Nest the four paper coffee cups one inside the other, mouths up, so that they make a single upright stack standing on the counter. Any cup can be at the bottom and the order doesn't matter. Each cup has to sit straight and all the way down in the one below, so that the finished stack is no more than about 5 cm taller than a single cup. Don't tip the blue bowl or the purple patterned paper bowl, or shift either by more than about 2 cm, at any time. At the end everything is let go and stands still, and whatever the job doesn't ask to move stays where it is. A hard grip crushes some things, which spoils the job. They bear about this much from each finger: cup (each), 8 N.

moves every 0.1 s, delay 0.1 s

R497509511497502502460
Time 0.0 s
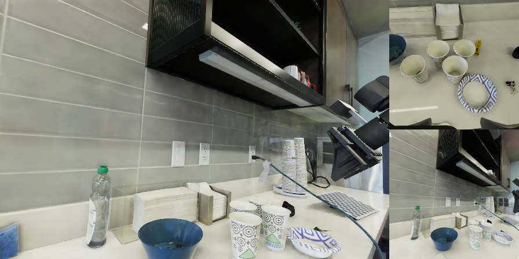C496 R592517371454562564581499559073

R493517522495504505460
R488533541490506509464
R482549556485508511486
R478561563482509512506
R474562563481509514500
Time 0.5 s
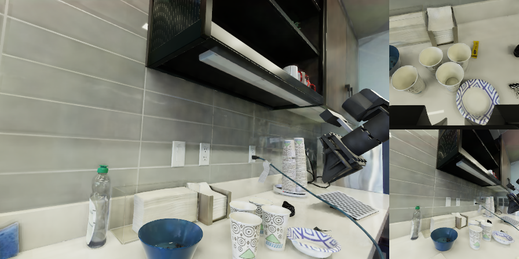C496 R591521381454561564584508553026

R476551551484507514500
R480538543488506513500
R486518526493504510500
R490503514498502508500
R494496506500501506500
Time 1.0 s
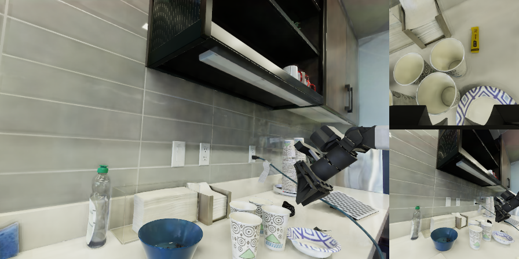C496 R584542401452568555587528540025

R497497504500501504500
R499499502
hold
hold
hold
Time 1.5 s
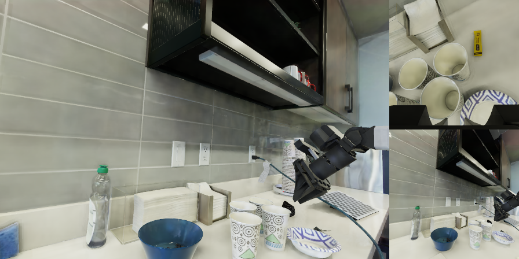C496 R583541402450566556586531540025

hold
hold
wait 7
R495505510
R490508519
R487514523
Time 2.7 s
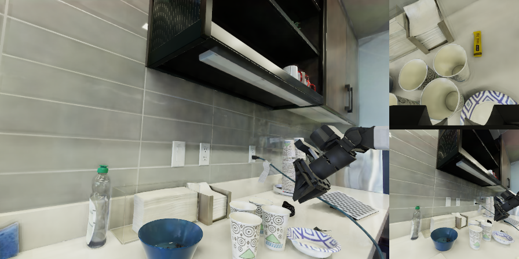C496 R583541403450566556586532540025

R487519520
R489519514
R490513511
R492506509
R493505506
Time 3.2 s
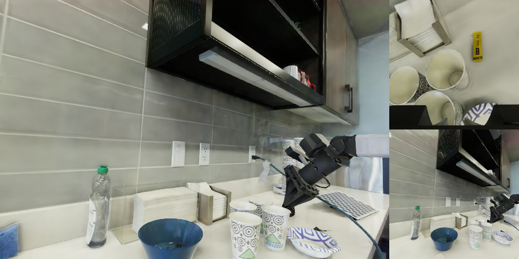C496 R580547410450567555586532539025

R494506504
R493509503
R494514501
R493518500
R493522498498499498500
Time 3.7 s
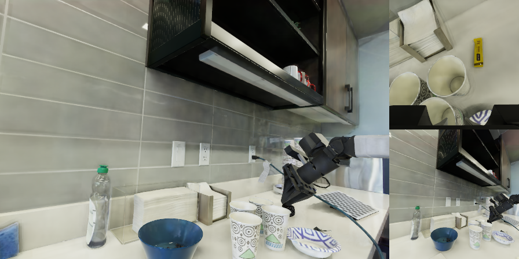C496 R578546412449564558586532540025

R495521497497499497500
R496519497497500497500
R497516497497500497500
R497515497498500497500
R497514496498500497500
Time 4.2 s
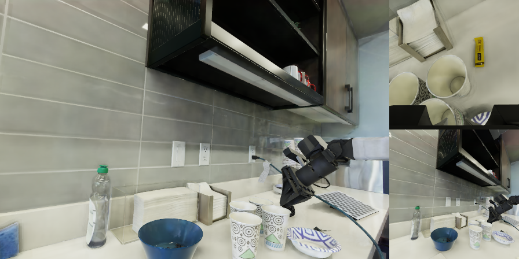C496 R578548413449564557586532540025

R497514496498500498500
R498514496497500498500
R500510498
R501505500
hold
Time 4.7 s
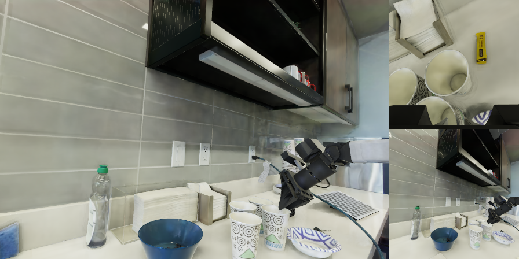C496 R576551412449566556586532540025

hold
hold
hold
hold
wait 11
R501498500501500500481
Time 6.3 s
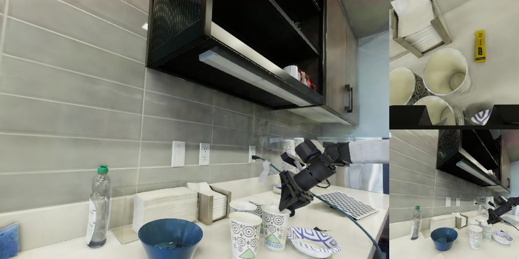C496 R577552412450567555586532539025

R500498500501500500481
R501498500501500500492
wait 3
R501486498503499501500
R502473496505499503500
R504452492510498505500
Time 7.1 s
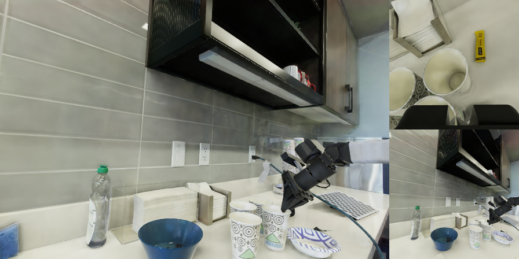C496 R577551411450567555586532539003

R506433490513498506500
R505421487516497508500
R503417486517496508500
R491423481515493508500
R480431476513490507500
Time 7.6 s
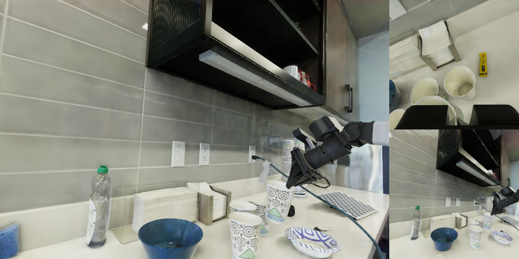C496 R579528407445553565584531545003

R463455469508487504500
R446476461503484501500
R439496459499483499500
R439507464497485497500
R449514477496489497500
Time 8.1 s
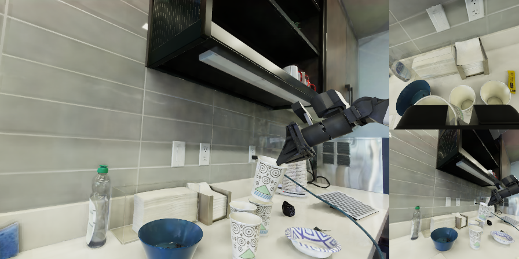C496 R562512393431542559572531562003

R458519485495492496500
R476517494496496496500
R489509500497499498500
R496503504
R497500504
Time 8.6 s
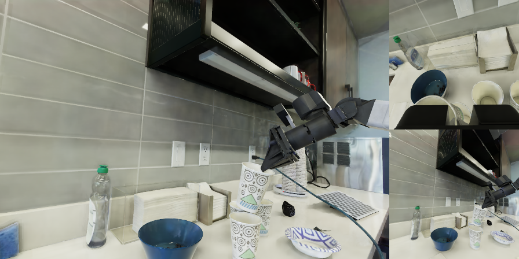C496 R550516386427547550566531568003

R496500504
R497500504
R497501504
R498504503
R498505502
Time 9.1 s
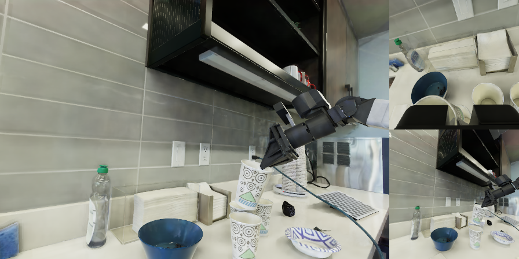C496 R549515387427546550566531568003

R499503501
hold
hold
R500498500
hold
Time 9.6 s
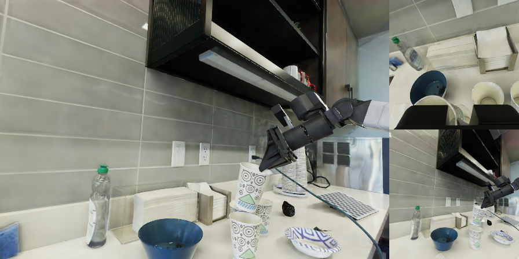C496 R549517387427548550567531568003

hold
R498510502498500498500
R497522504496500496500
R495535507494500494500
R494546508492500492500
R493555508490500491500
R494560508489500490500
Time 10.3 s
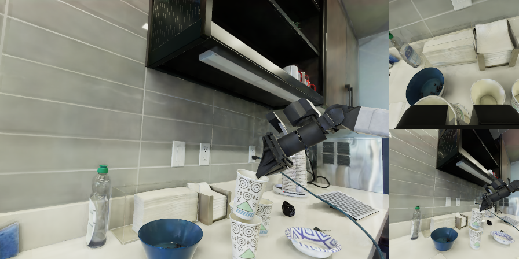C496 R547523390429552548568532566003

R496558506489500490500
R497553504490500491500
R499545501492500493500
R500538499494500494500
R501527499496500496500
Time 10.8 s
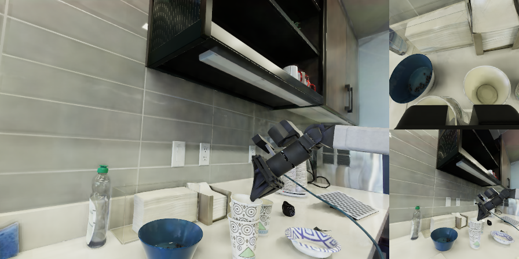C496 R545540392435564541571532563003

R500517501498500498500
R499512501
R499510501
R499510501
R499510502
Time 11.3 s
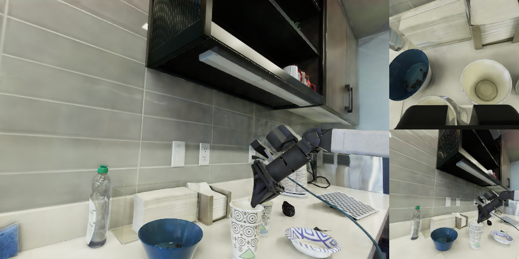C496 R545543392436566540572532562003

R499509501
R499505501
R499502501
hold
hold
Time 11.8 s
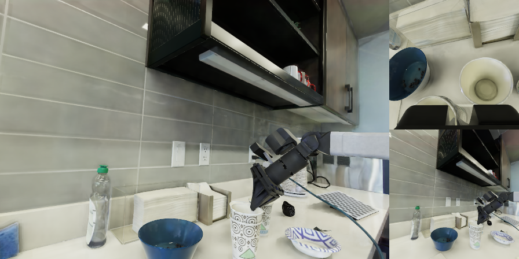C496 R545546392437566540572532562003

hold
hold
R500500500500500500522
R500500500500500500522
R500500500500500500513
hold
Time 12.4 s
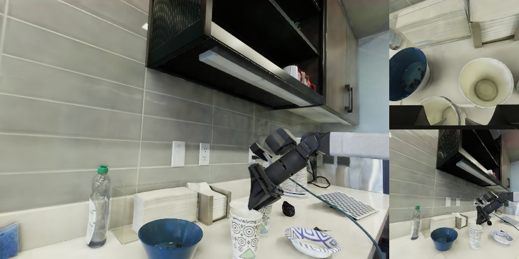C496 R545546392437566540572532562027

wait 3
R503488500502500501500
R505477500504501503500
R522475515503509503500
R539473530503517503500
R555475544503525502500
R565477551502530501500
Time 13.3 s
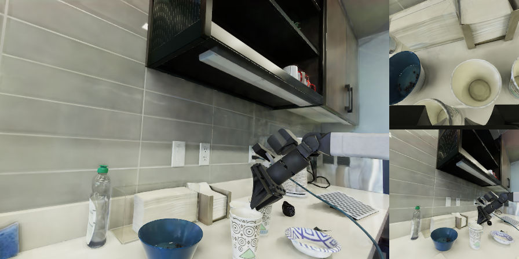C496 R547546395438566542574532559025

R564478550502531501500
R560479546501530501500
R549482538501525501500
R541490531499522500500
R525500516497514499500
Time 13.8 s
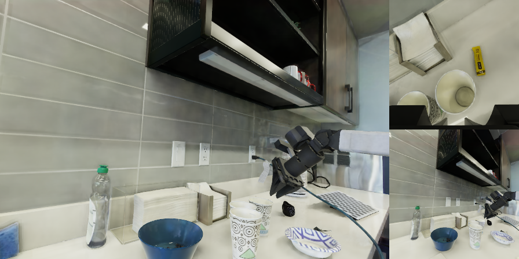C496 R571541416458565564591531528025

R514504505496508499500
R506502497497504499500
R504497496
R503496497
R503496497
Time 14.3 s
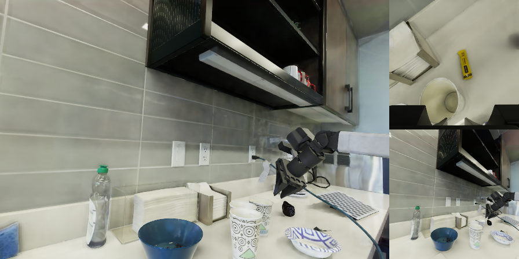C496 R576542421467566567594531516025

R502495497
R501494498
R500494499
R500496500
R500498500
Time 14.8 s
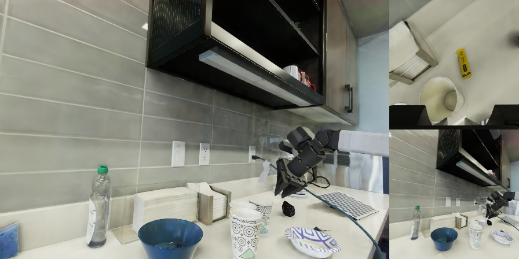C496 R577542421468567567594531515025

R500498499
R500498500
R500498500
R500498500
R500498500
R500498500
R500498500
R500498500
R500498500
R500498499
R500498499
R500498500
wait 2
R498501510
R496504520
R494511525
R494526525
R497539520494499497500
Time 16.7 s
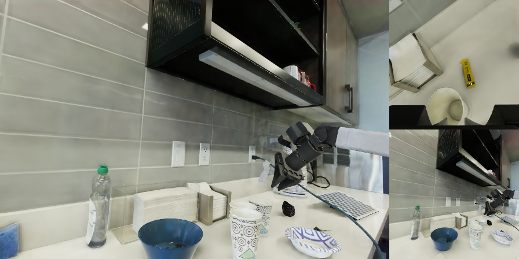C496 R575537425466562571593532517025

R497538518494499497500
R499529512495499498500
R500523507496499499500
R499520505497499499500
R498523505497499499500
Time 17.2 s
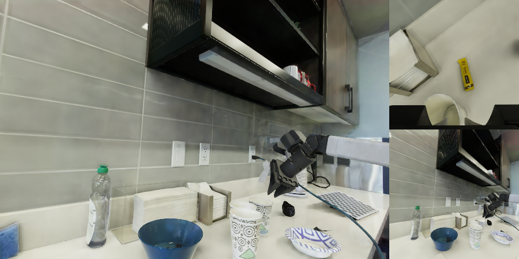C496 R574544430467565569594531515025

R497525506497499499500
R497528506497499499500
R496527505497499499500
R497524505497499499500
R497519504
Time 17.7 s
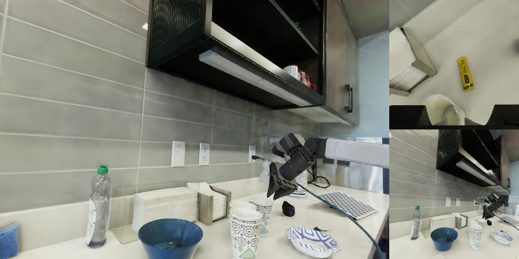C496 R574547430467565568594531515025

R497517504
R497518504
R498518504
R498518503497499499500
R498518502497499499500
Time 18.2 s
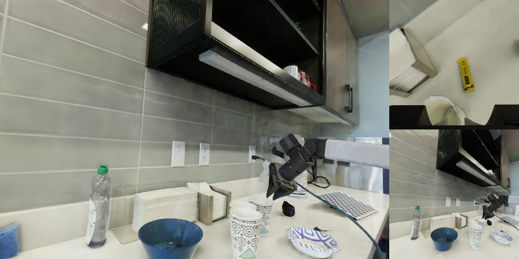C496 R573547431467565569594532515025

R499514500
R500507499
hold
R500495501
R501495501
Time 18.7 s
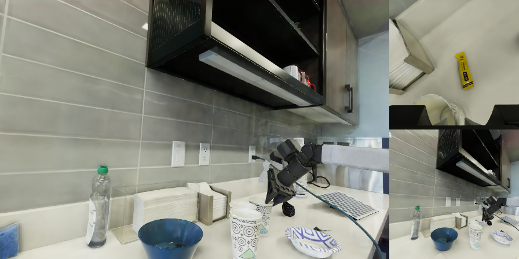C496 R573553431468567566594531515025

R501496501
R501496500
R501496501
R501496500
R501496500
R501496500
R501497500
R501496500
R501497500
R501497500
R500497500
R500497499
R500497499
R500497500501500500480
R500497499500500500480
R500497499500500500493
R500497499
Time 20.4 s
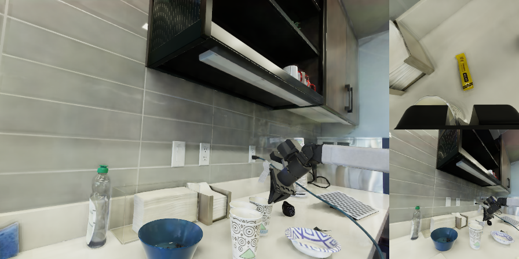C496 R573552431467567567594531515003

R500497499
R500498499
R501486496503499500500
R501475493506499501500
R502453489511498502500
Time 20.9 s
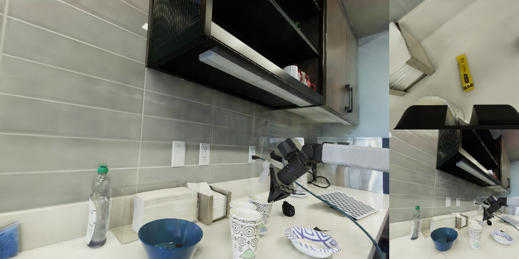C496 R573551432467566567594531515003

R503434485515498503500
R502421485519498504500
R501420485520498504500
R494429479519496503500
R487437473517494502500
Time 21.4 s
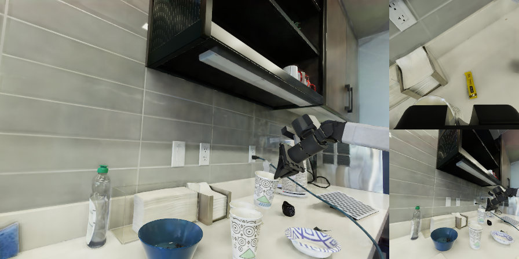C496 R576528426463553576592532522003

R474454461511491501500
R466468451507489500500
R460487445502488499500
R458505441497487497500
R460517443494488496500
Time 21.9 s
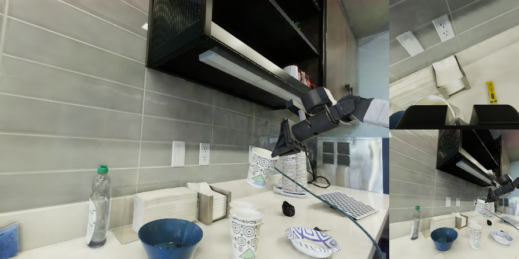C496 R565507407449539577586531541003

R460522445492489495500
R468523452492491495500
R474519458493493496500
R487515475495497497500
R497510488497501498500
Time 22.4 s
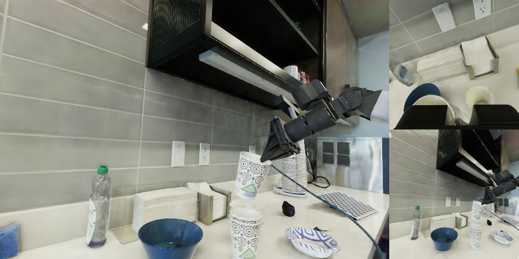C496 R549511387438545564578530555003

R502508496498503499500
R503507498498503499500
R502507499498503499500
R501506499498502499500
R501506499
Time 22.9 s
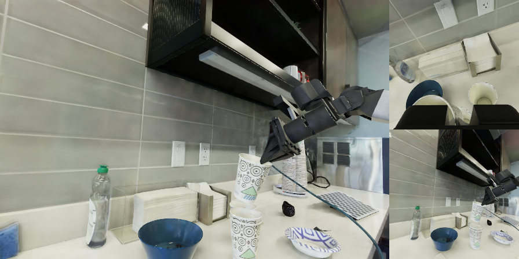C496 R549511385438546564579530554003

R501505499
R501504499
R501502499
hold
R500498499
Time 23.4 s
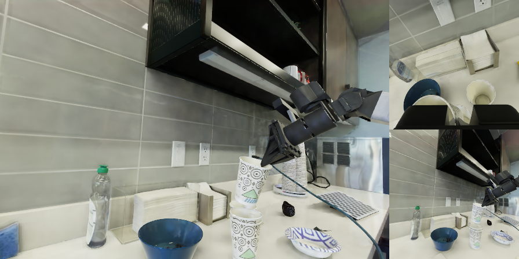C496 R549513385440548564580530552003

R500498499
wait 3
R498511502498500499500
R497523505495500497500
R495536507492500496500
R493544510490500495500
R490556512488499494500
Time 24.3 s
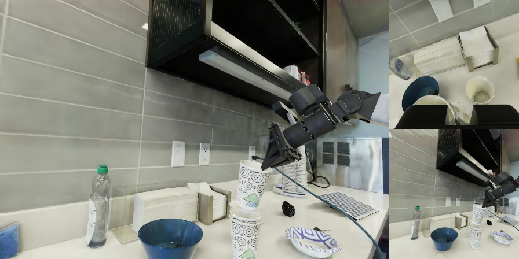C496 R549516385441551563580530551003

R489564516486499493500
R489565516486499493500
R489559514488499494500
R491548510491499496500
R492540507493499498500
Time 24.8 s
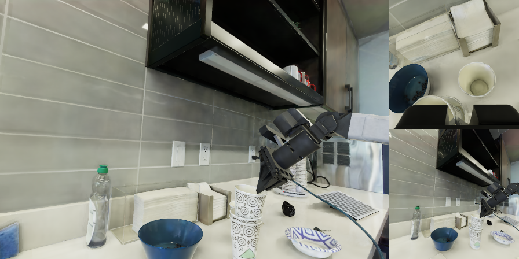C496 R548534388446563556583529547003

R493528508495499500500
R493520509497500501500
R493514509
R493514509
R494515508
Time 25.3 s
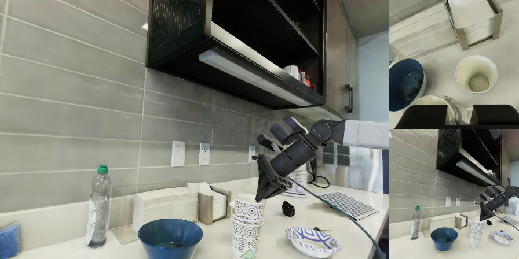C496 R547539388447566553584530546003

R494515507
R495515506
R496512504
R498506502
hold
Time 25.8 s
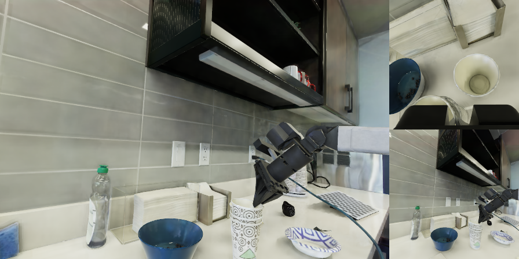C496 R546543390447567552584531545003

R499496500
R500496500
R500496500
R500496500
R501497500
R501497500
R501497500
R500497500
R501497500
R501497500
R500497500
R500497500
R500497500
R500497500
R500497500
R500497500500500500521
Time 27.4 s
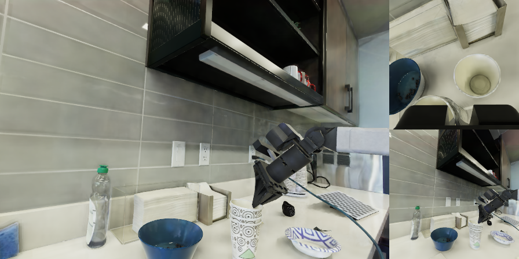C496 R546543390447567552583531546003

R500497500500500500521
R500498500500500500512
hold
R502503498
R502503498
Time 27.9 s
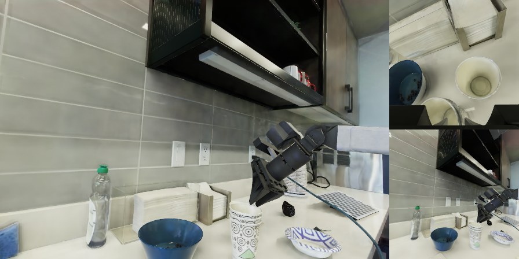C496 R545542391446566553583532546025

R502503498
R504491500502500500500
R507478501504501502500
R521483522503507501500
R534489542502512500500
R537497548500514499500
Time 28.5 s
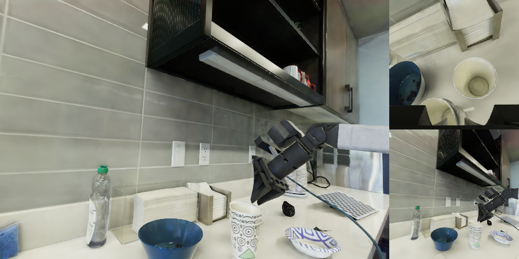C496 R547541391447566553584531545025

R533511545498513498500
R515522524495507496500
R504525508495503496500
R497518499496500497500
R496510499
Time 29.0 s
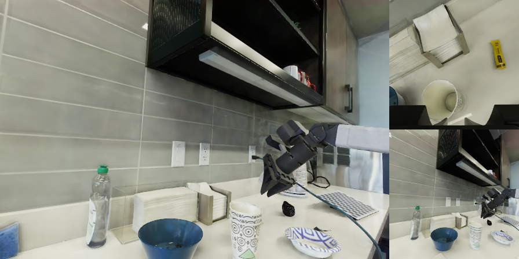C496 R559538407455565561589532532025

R496509499
R496509499
R496509499
R496509499
R497508500
R499505500
R501502501
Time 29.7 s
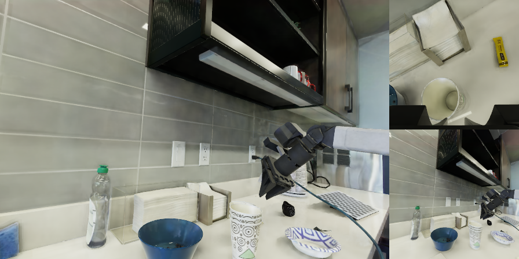C496 R558541407455566560589532532025

hold
hold
R497503510
R493506519
R490511523
R491513520
